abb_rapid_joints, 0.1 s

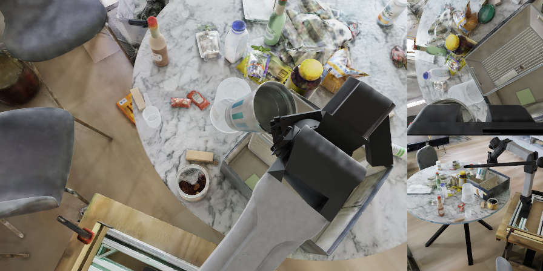R joints -18 92 103 -65 -11 44, 370 -56 277, 60 0 -80, -68 -53 -51, 5. Camera 143 -5 749, 32 14 -94, 39 -92 0
MoveAbsJ [-18.2,92.1,102.9,-65.2,-11.0,43.5], vmax, fine, tool0;
g_MoveTo 4.8;

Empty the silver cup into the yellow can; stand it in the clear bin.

MoveAbsJ [-18.2,96.6,108.7,-62.6,-4.7,35.0], vmax, fine, tool0;
g_MoveTo 0.0;
